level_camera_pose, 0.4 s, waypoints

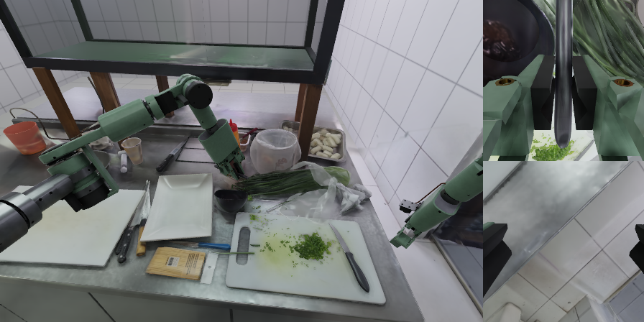R 444 551 392, -1 97 23, 76 -14 64, 75. L -16 500 594, 35 93 11, 68 -33 66, 11. Base. Head 0 37. Camera 631, 0 60 80, 100 1 0
R611638348499597523576486564075 L496625398535593511568467566011 B500500500 E500500

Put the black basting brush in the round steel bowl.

L454625420533593515545471584006
